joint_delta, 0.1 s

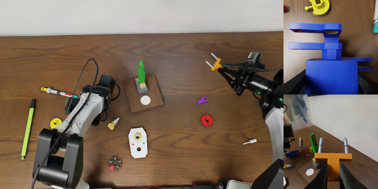R joints -22 87 61 -1 -76 -21, 393 -235 299, 57 82 -12, 81 -58 -9, 15. L joints -15 103 67 -58 -30 -98, 309 258 83, 5 50 -86, 99 -12 -1, 52. Camera 50 42 932, 38 -1 -93, -3 -100 0

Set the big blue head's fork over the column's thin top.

R545567520617500374485 L499490524465500499459
